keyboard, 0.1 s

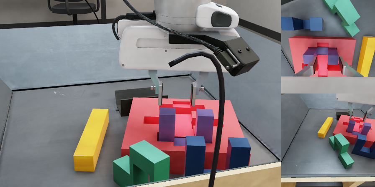R 64 252 568, -1 100 2, -100 -1 5, 51. Camera 390, 0 39 92, 100 0 0

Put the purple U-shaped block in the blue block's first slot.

> a1 f1 w2
